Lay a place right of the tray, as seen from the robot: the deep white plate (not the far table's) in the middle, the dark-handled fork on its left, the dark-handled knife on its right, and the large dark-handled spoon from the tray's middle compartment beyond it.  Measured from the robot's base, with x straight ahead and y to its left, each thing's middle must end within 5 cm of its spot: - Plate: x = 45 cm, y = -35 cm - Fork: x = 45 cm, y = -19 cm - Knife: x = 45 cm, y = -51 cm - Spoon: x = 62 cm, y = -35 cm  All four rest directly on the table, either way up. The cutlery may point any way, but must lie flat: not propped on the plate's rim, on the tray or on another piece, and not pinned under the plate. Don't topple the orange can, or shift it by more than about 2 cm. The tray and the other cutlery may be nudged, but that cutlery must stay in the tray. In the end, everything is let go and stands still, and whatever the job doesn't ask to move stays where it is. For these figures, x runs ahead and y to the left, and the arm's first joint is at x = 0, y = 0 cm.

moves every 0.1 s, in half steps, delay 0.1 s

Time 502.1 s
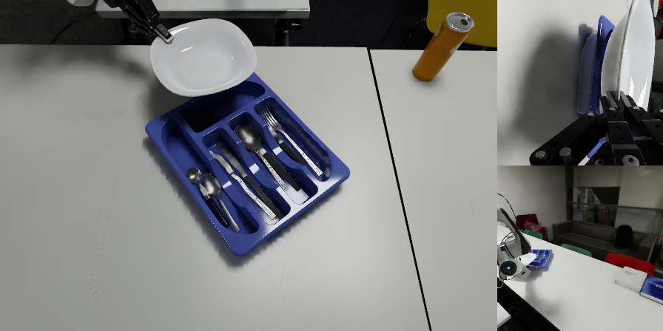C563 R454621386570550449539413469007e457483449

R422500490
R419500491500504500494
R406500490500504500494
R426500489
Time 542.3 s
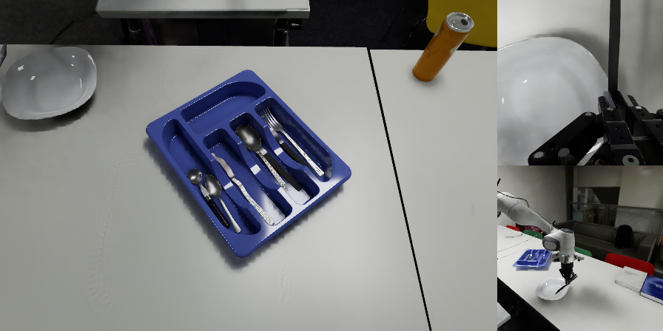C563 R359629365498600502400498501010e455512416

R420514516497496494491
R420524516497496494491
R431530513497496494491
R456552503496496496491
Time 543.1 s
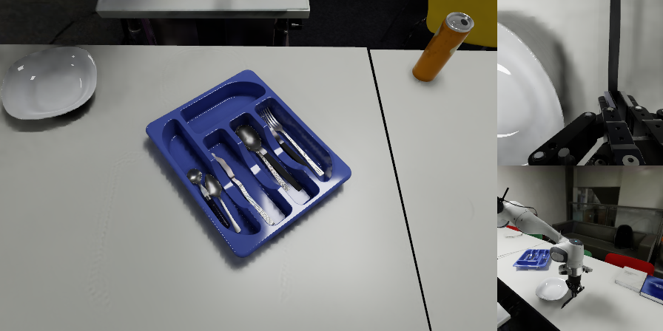C563 R342639372500600503400500502010e441522414

R495540487494496500491
R494530489494496500491
R492524488493496502491
R492518488493496502491
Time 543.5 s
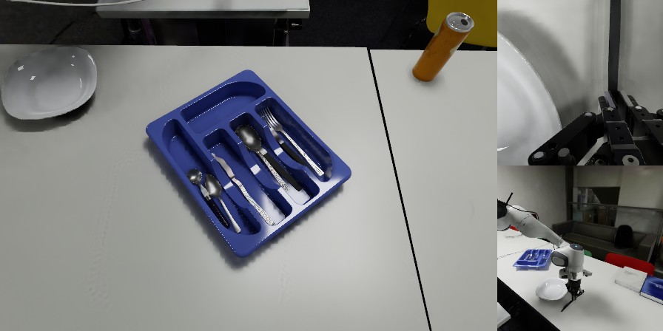C563 R343645372501600503400501501010e440526413

R494516489493496502491
R495518490493496502491
R495518490493496502491
R495518490493496502491
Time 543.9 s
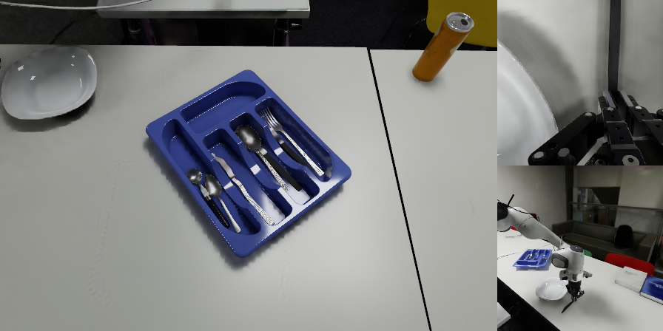C563 R342648371501600503400500501010e439528412

R495512490493496502514
R495506490493496502510
R497504492494496500509
R497504492494496500500
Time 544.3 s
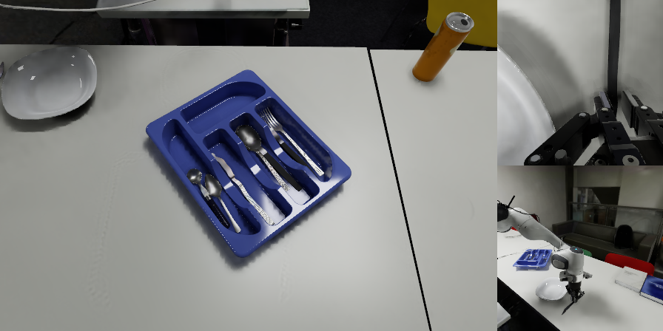C563 R342649371500600503400500501020e439529412

R497504492494496500500
R495504493
R498502496
hold
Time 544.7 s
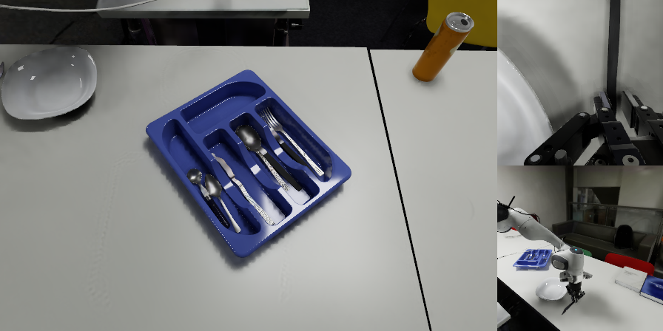C563 R342649371500600501400500500019e438529412

hold
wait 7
R510456498
R520412496
R556388489500496500500
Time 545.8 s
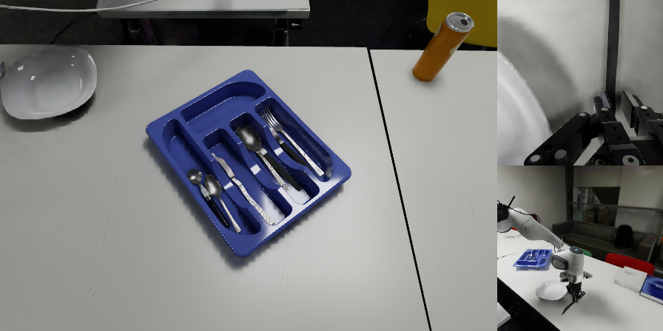C563 R341648369500600500400500499019e439528413

R594380489500492497500
R624406495501490493500
R636434503502490491500
R631454512502490491500
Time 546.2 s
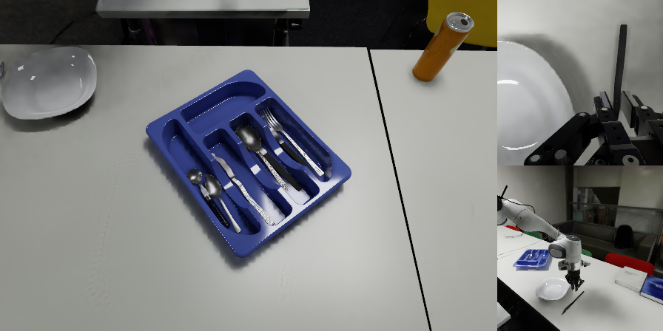C563 R350634363498600497400498494019e446518414

R593472523504492496500
R583476522503492497500
R583478519501492499500
R594476513501490499500
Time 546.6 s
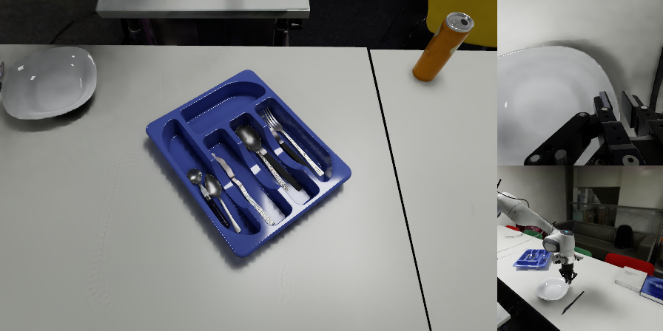C563 R364631361501600496401500489019e455511416

R577478514501492499500
R581478512501490499500
R584480512500490500500
R594482510500488500500
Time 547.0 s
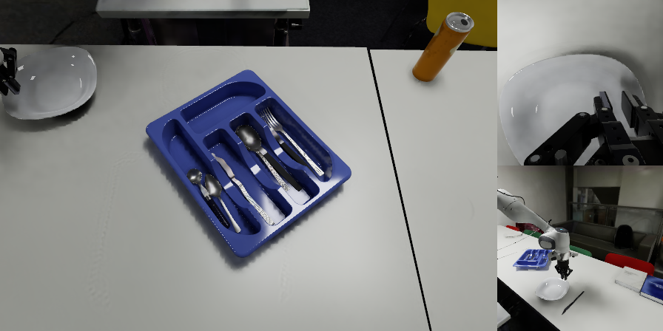C563 R374630359502600495401501485019e460507418

R574484514500490500500
R578484512501490499500
R583486511501490499500
R591486508500488497500
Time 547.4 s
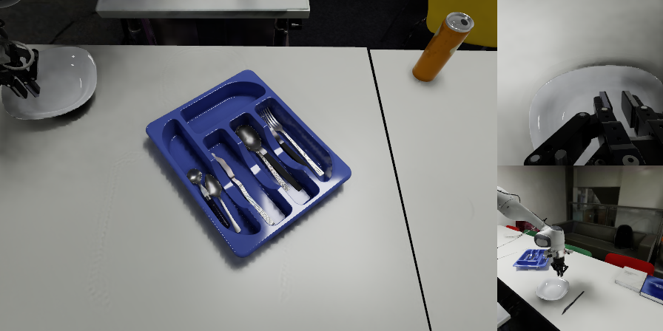C563 R386630356502600494402501479019e466503421

R573486510500492500500
R577488508499492499500
R582488508499492499500
R594488505499490499500
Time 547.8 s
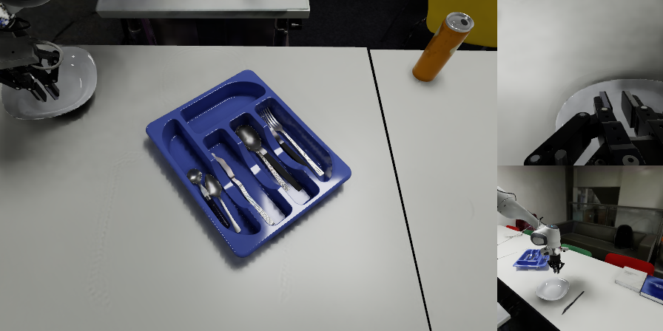C563 R397629354502600493404501474019e470500424

R575488507500492497500
R578488507500492497500
R582488505500492497500
R592488503499492499500
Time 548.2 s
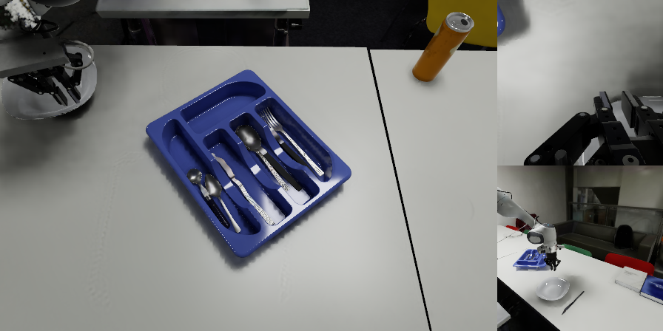C563 R409629351504600492405501468019e474498426

R572488507
R577488508500496500500
R581488507501494499500
R591490502501494499500
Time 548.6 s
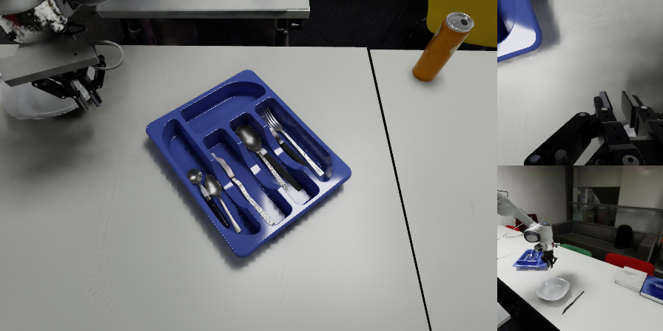C563 R420629349504599491407501462019e477496429

R570490507
R572490507500496500500
R575490507499494499500
R588490502499492499500
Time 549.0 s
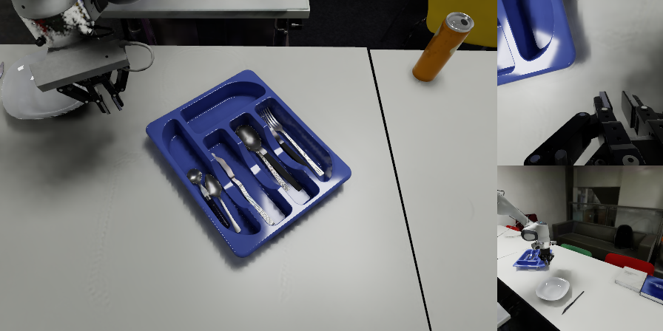C563 R431629346505599490409501458019e480494431

R570490507
R571490506501496499500
R574490505501494499500
R585490502500494500500
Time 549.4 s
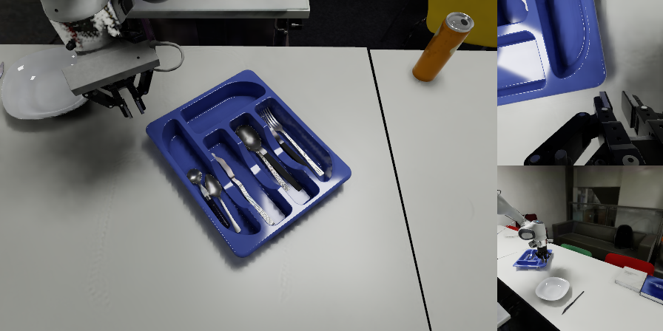C563 R443629344507599489412501453019e483493432

R565490506
R570492507500496500500
R574492505500494500500
R584492504500492500500
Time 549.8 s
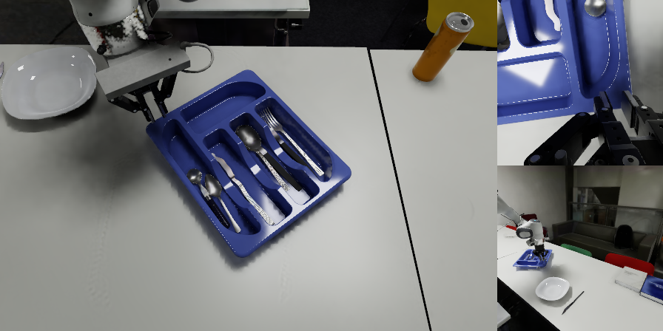C563 R454629341507599488414500449019e486493434

R563492506
R567492504500496500500
R569492501500494500500
R582490497500494500500
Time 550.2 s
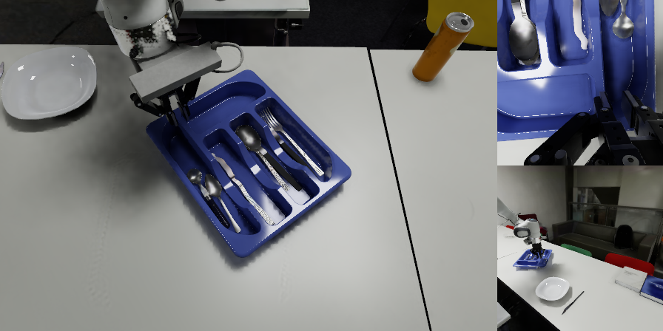C563 R465629340509599487417500444019e489493435

R562490497
R565490495500496500500
R569492493500494500500
R579494488500492500500
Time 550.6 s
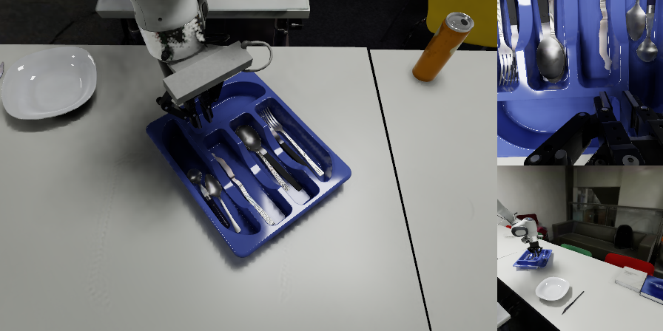C563 R477628338510599487420500440019e491493436

R559496495
R562498492
R565502489502500504500
R576504486502498504500
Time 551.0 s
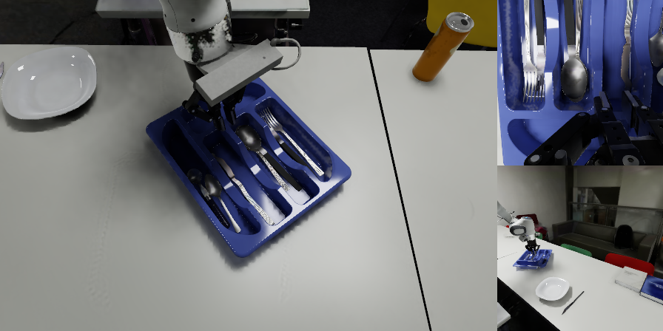C563 R488627336513598486423501436019e493493437

R556508489
R555524488
R553538486503504506500
R556546484503506506500
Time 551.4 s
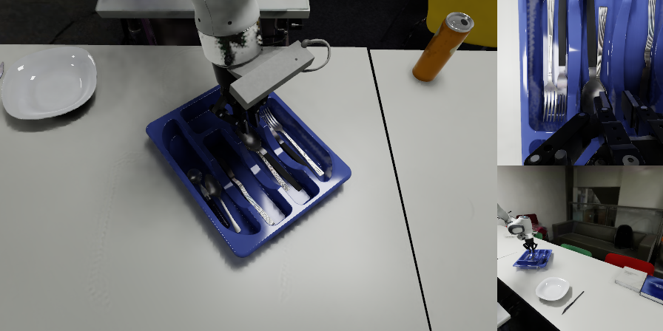C563 R499628334513598486425501434019e497495436

R539538487503506506500
R521546489502506504500
R504548493502506504500
R496550496500506503500
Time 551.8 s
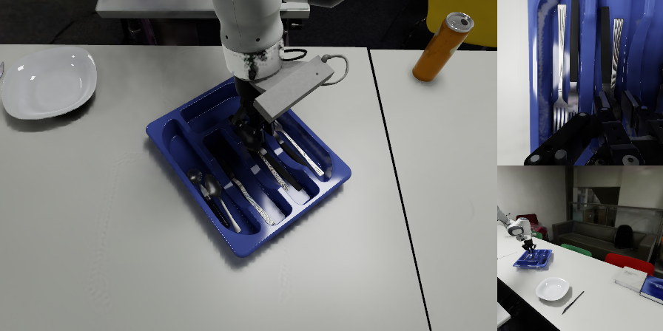C563 R506633333512598486425500434019e501499434

R494548497
R494536497
R496528496
R496524496
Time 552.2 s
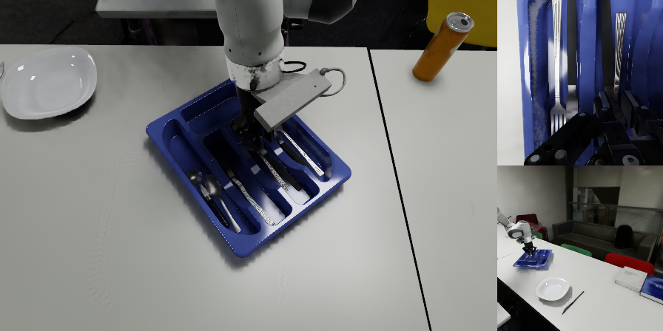C563 R506638333511598486423499436019e502502431

R496524496
R496526496
R496522496
R497522497
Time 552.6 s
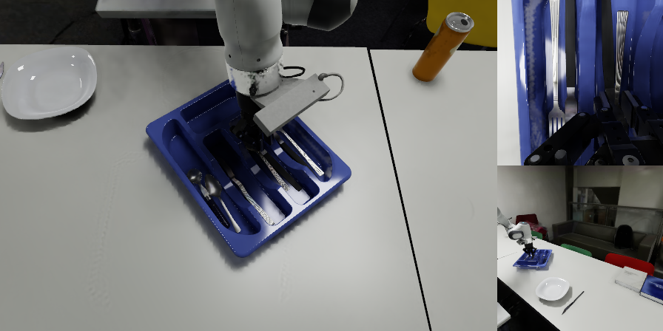C563 R506641332511598486423499436019e503504430

R497522497
R497518497
R496514499
R496510499
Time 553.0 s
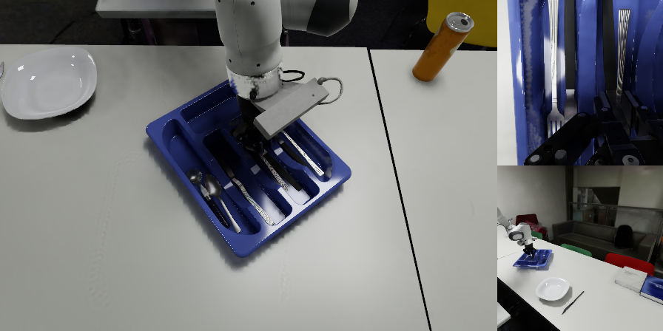C563 R506643332511598486423499436019e503505429

R496506499
R496506499
R496506499
R497506500
R497506500
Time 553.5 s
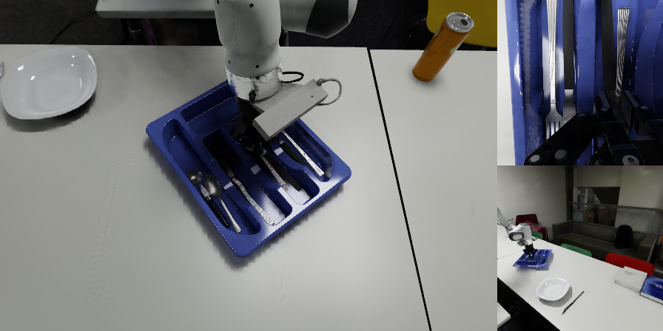C563 R505644332511598486423499436019e503505429

hold
hold
hold
hold
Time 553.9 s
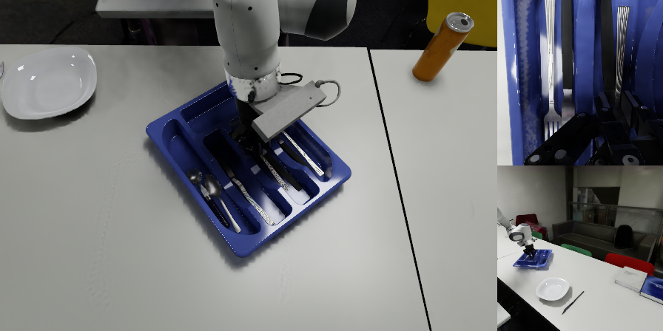C563 R505645332511598486423499436019e503506428

hold
R500504500
R500508500
R500514500
R499516499
R499518499
R499520499
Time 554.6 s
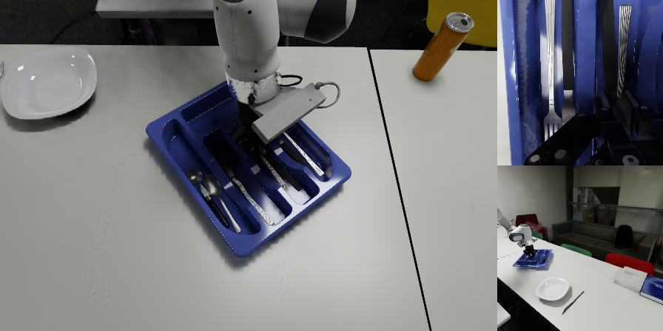C563 R505646332511598486423500436019e503506428

R500514497
R501510499
R501508501
R501508501
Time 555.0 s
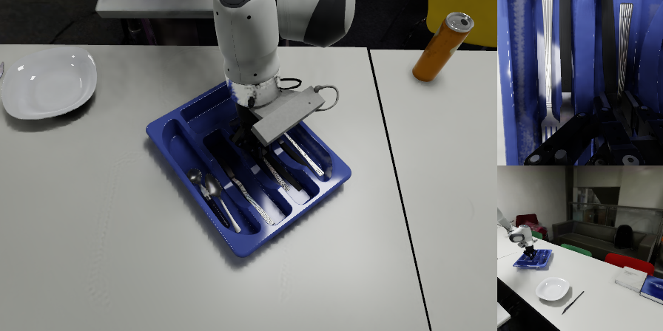C563 R505648332511598486423499436019e503507427

R501508501
R500508503
R500508503
R500508503
R500508503
R500508503
R500508503
R500508503503498500481
R500508503503498500481
R502508504503498500485
R500508506503500500488
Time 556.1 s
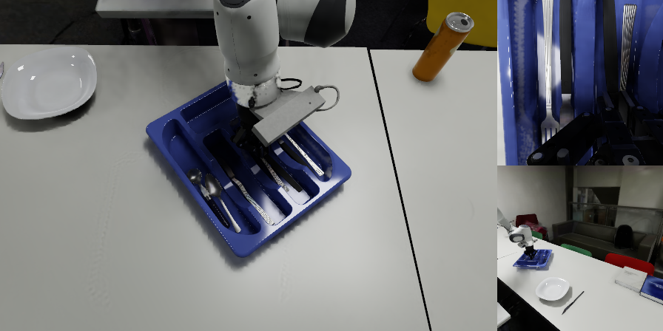C563 R506648332511598486423499436013e503507427

R500508506503500500488
R500508506503500500488
R500508506
R500508506
R500508506
R500508506
R500498506
R502488507
R502474507
R502460507
R502438507
R500414508
R502392513
R501380520
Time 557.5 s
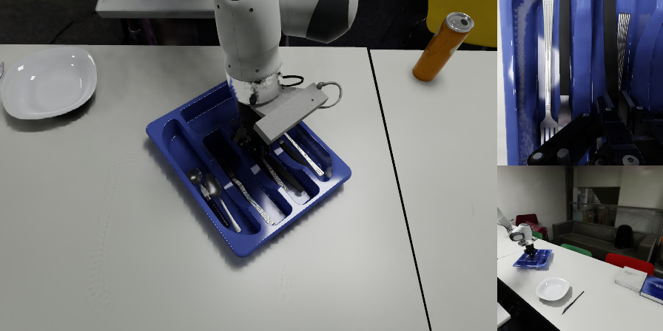C563 R506643330511598484424498435012e503506428

R500404527506504500490
R496434534507504498490
R493462537508504500490
R492478536509504502490
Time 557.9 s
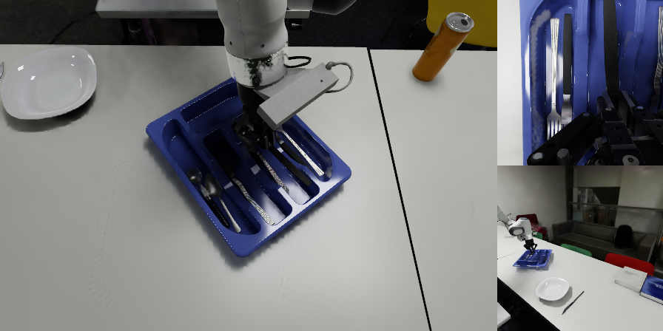C563 R507632328512598483424498434012e501501432

R491482530509504502490
R493480529507504501490
R495478523506504500490
R498480517
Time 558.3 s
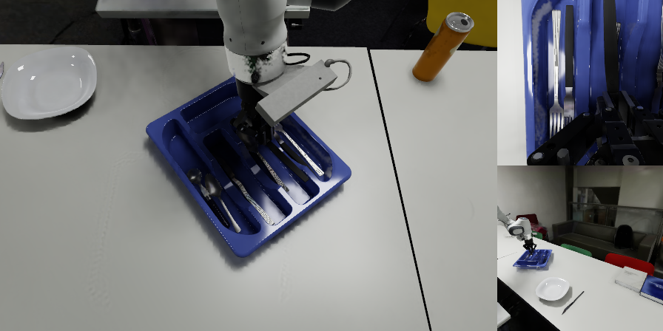C563 R506632331510598486424499435012e501499434

R499486510
R502494504
hold
R500504497
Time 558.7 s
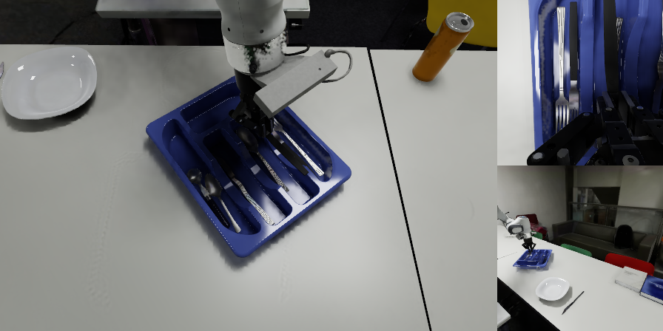C563 R506629333511599487423500436012e500497436

R500506494
R500504494
R500504494
R500504494
R500504494
R500504494
R500504494
R500504494
R500504494
R501502493
R501502493
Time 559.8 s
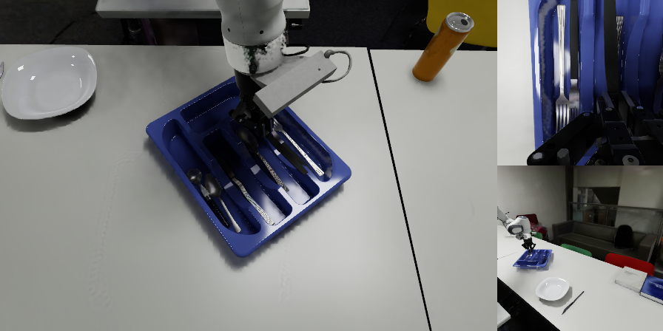C563 R506630333511599487423500436012e500497436

R500500494
hold
hold
hold
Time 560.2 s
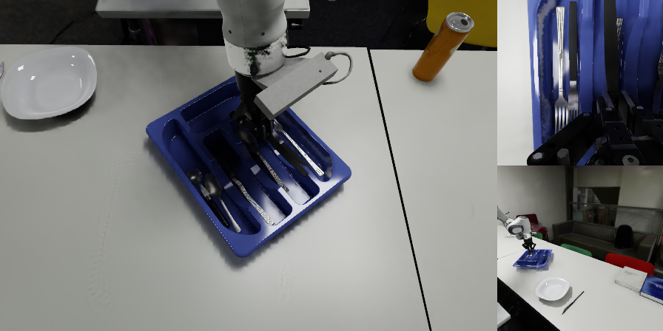C563 R506630332511599487423500436012e500497435

hold
R472490498499494499490
R442480498499488499490
R418470498499480499490
R404466501501476499490
R406462508503474497490
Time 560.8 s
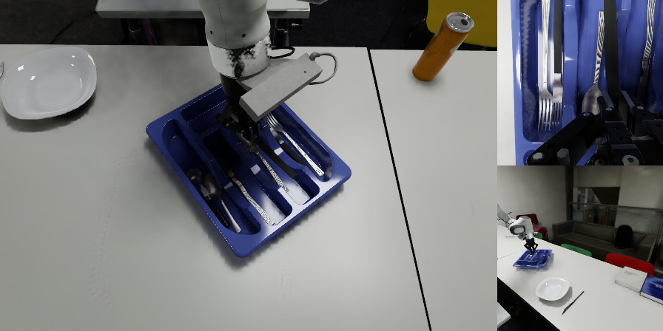C563 R498629330510599486426498433012e498497434

R410462512501474496490
R413466515503474494490
R416472518503474494490
R414476519504472496490
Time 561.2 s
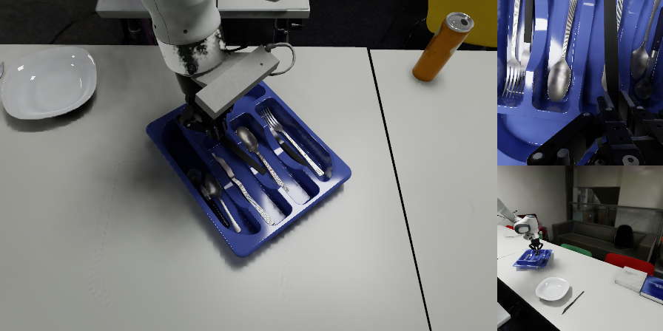C563 R482625329511599487433498426012e491495433

R414482516504472496490
R414484513503472497490
R414486511501472496490
R414488508501472496490
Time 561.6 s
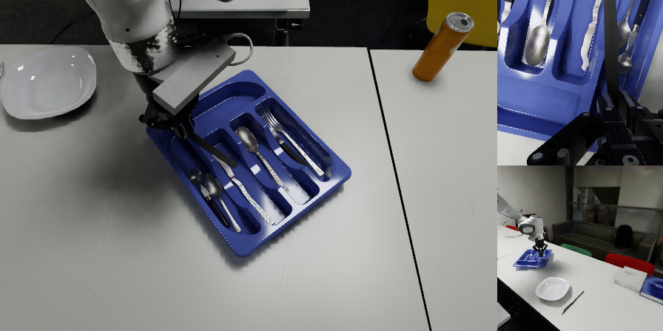C563 R467624330512599489442498419012e485495431

R414490508503472494490
R414492505503474494490
R442496504503480497490
R443500502503478497490
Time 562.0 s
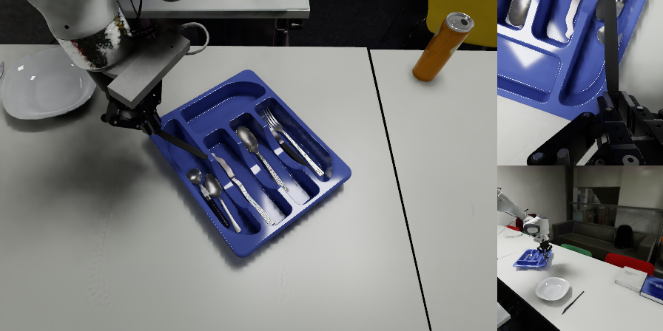C563 R452623330514599490450498413012e479495430

R441502500503476497490
R428504499503474497490
R443504499503480497490
R439504498503480497490
